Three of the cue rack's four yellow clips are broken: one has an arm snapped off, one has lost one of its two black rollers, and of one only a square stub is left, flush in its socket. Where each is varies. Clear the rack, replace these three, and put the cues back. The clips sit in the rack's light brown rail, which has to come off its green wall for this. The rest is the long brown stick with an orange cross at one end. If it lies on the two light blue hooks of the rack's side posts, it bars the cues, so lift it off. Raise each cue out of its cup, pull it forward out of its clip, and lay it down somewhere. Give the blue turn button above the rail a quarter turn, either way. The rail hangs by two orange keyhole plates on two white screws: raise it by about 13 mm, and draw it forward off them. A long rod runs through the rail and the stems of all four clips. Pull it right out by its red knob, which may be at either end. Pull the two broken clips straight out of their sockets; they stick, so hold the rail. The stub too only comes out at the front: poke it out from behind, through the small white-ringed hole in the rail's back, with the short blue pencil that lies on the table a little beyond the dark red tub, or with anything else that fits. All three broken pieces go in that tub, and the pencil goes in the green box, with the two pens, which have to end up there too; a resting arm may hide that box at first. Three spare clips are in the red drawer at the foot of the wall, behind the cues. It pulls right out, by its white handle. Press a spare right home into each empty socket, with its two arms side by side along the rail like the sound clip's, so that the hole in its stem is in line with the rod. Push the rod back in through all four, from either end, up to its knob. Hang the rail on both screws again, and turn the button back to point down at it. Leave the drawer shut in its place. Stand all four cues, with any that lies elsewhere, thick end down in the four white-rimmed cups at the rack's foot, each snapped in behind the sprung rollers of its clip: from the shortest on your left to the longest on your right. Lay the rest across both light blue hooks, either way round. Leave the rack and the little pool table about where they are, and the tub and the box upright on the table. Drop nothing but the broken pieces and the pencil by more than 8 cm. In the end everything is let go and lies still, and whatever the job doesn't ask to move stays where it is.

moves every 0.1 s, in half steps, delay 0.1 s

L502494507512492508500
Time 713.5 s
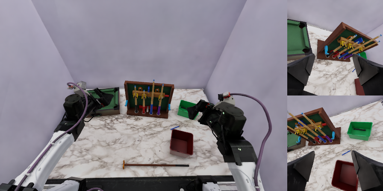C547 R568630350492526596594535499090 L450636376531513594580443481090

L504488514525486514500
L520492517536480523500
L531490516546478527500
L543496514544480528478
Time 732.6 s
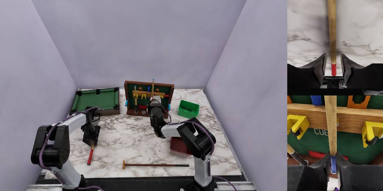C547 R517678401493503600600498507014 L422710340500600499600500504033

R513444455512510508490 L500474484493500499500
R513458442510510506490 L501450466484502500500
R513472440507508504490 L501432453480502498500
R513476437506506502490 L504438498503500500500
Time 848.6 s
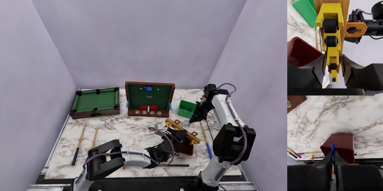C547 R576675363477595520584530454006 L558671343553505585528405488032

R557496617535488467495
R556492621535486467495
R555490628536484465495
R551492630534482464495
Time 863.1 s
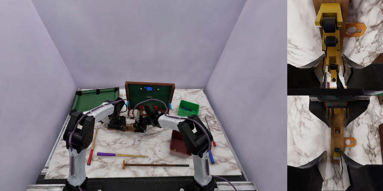C547 R487704363418557506508501600032 L468710367503600500510499599032

R495494517503506500500 L491524486492500506490
R498494517503506500500 L491524486493500505490
R498494517504504498500 L491524486493500505490
R498494514 L492524488493500505490
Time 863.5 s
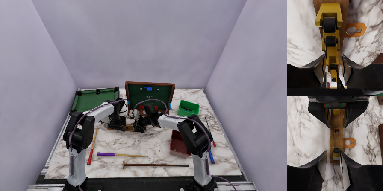C547 R486704364418557506508502600032 L468710367503600500510499599032

R499494513 L491524486492500506490
R500494506 L491524486492500506490
R500494503 L491524486493500505490
R499494502 L491524486493500505490
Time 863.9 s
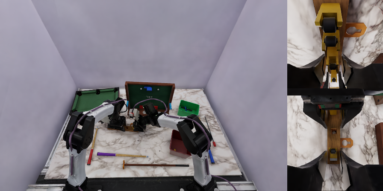C547 R486704365418557508510500600032 L468710367503600500510499599032

R500494500 L491524486492500506490
R500496500 L491524486492500506490
L491524486493500505490
L491524486493500505490
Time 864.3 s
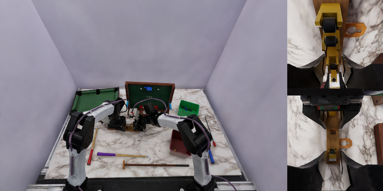C547 R486704366418557508510499600032 L468710367503600500510499599032

L491524486493500505490
L491524486493500505490
L491524486493500505490
L491524486493500505490
L491524486492500506490
L491524486493500505490
L492524488493500505490
L491524486493500505490
L491524486492500506490
L491524486492500506490
R498496499499500502467 L491524486493500505490
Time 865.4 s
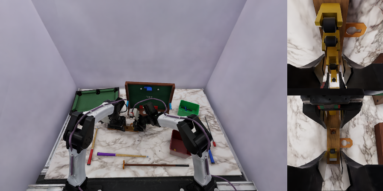C547 R486704366419558508510500600032 L468710367503600500510499599032

R498496499499500502467 L491524486493500505490
R498496499499500502479 L491524486493500505490
R500496500502500501485 L491524486492500506490
R500486500500500500485 L491524486492500506490
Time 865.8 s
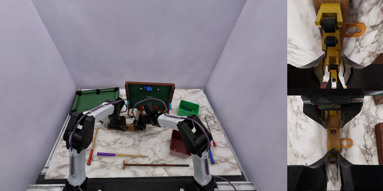C547 R486704365419557508510500600015 L468710367503600500510499599032

R501478498500500500485 L491524486493500505490
R501468498 L491524486493500505490
R501460498 L492524488493500505490
R501452498 L492524488493500505490
R501444498 L491524486493500505490
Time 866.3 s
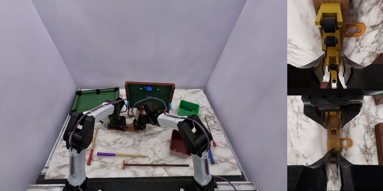C547 R486703365419558507510502600015 L468710367503600500510499599032

R501438498 L492524488493500505490
R500434500 L492524488493500505490
R501452498 L492524488492500506490
R503470497 L492524488492500506490
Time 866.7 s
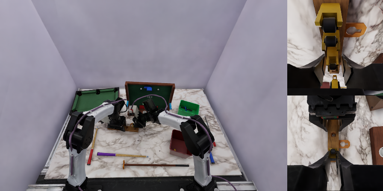C547 R486696366419558508510500600015 L468710367503600500510499599032

R504484493 L492524488493500505490
R502488494 L492524488493500505490
R503486497 L492524488493500505490
R501484498 L492524488493500505490
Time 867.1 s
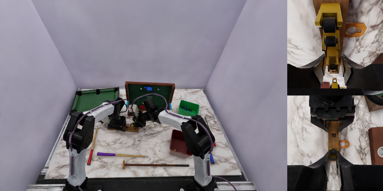C547 R486695366419558507510501600015 L468710367503600500510499599032

R501486498 L492524488493500505490
R500486500 L491524486492500506490
R500490500 L492524488493500505490
L492524488493500505490
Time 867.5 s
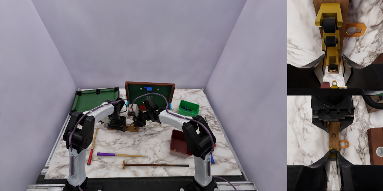C547 R486693366419557508510500600015 L468710367503600500510499599032

R500504500 L492524488493500505490
R501506498 L492524488492500506490
R500504500 L492524488493500505490
R500506500 L492524488493500505490
R500504500 L492524488493500505490
R500504500 L492524488492500506490
R500504500 L492524488493500505490
R500504500 L492524488493500505490
R500504500 L492524488493500505490
R500504500 L492524488493500505490
L492524488493500505490
R501504498 L492524488493500505490
R500504500 L492524488493500505490
R500504500 L492524488492500506490
R500504500 L491524486492500506490
R511488488494502498490 L495510493497500503490
R520474477488502495490 L501496498500500500490
R524452479496504502490 L500496500500500500526
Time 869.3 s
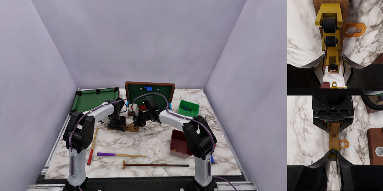C547 R486693365419558507510501600015 L468710367503600500510499599032

R526424488505506510490 L499498502502500501526
R538414481509506511490 L500498500502500501525
R559428466505504507490
R560460462 L503496503
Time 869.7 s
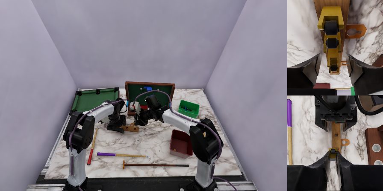C547 R489683363418556510511499599015 L467710367502600500511500599057

R568480453491502498490 L506494505
R572490446488500495490 L507494504
R581492438488498492490 L507494504
R585484436490498494490 L506494505
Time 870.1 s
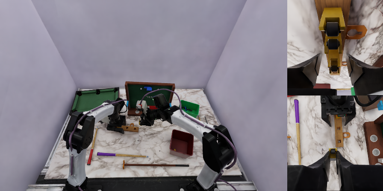C547 R499677358417555511514501599015 L467711367502600500511500599057

R585482434492496493490 L505494504
R586488429491496495490 L505494504
R567502439490494494490 L506494502
R567506439490494494490 L501478490496498499500
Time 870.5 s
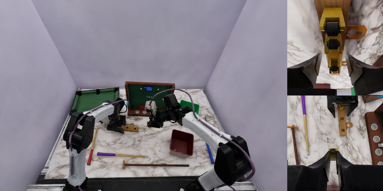C547 R511670352418556512515501599015 L467711367502600500511500599057

R570508439490494494490 L496462478490498502500
R581506432490494494490 L488446465483498504500
R564504442491494495490 L491446474488498505500
R563504441491492495490 L495440485494500500500
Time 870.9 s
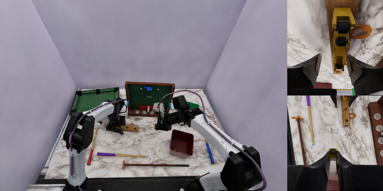C547 R521668346420558512516503599015 L466708364500600495511505599057

R564512436490492494490 L498440493500500500500
R578514430490492494490 L500432500504500498500
R561514442491494495490 L500436503505500497500
R561516439491492495490 L502434513514502493500
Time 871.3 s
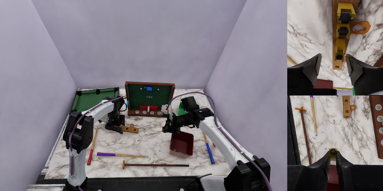C547 R531666341421560512516502599015 L466704363499600492511508599057

R563522441491492492490 L503436521519504490500
R567524445491494492490 L503440524522506490500
R578528451497496492490 L490434523521508492486
R578532457502494494490 L476430521519508493486
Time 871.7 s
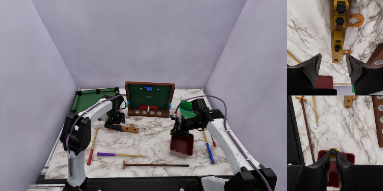C547 R542666337423563513517501599015 L466699364501600497512503599056

R576544468505494497490 L457436510506504502482
R567552479510494501490 L443442495491498511492
R546558496507500504490 L463464512498496509494
R530562508505506504490 L482494530506494505500
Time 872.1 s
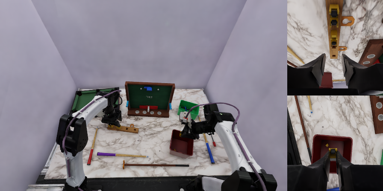C547 R555670336426565519520494598015 L461691367502600500511500599037

R515568513502508504490 L496522526506498502500
R507570517502506504490 L500530524
R502558513499506504490 L500530518
R499552504496504505490 L498526509
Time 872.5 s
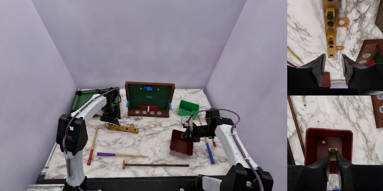C547 R558679337427565523523491597016 L461690369502600501510498599037

R497548500493504505490 L496522502499500504500
R497550492489504506490 L494518498
R495546488489502506490 L494514498496500505500
R495542488489502506490 L493516499
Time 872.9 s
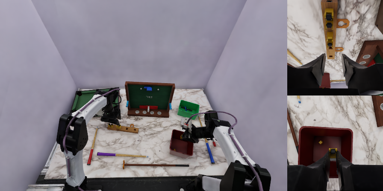C547 R558684338427564524524490597016 L461692369502600501510498599037

R495534488489502506490 L493514499
R493530481486502507490 L494514500
R493526475483502507490 L494514500
R491524468479502508490 L494514500
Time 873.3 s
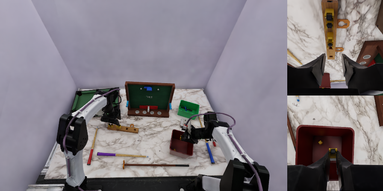C547 R558686338427564524524491597016 L461692369502600501510499599037

R491522468481502507490 L494512500
R491520468481502507523 L496510502
R491520471482502508523 L497506500
R491520471482502508521
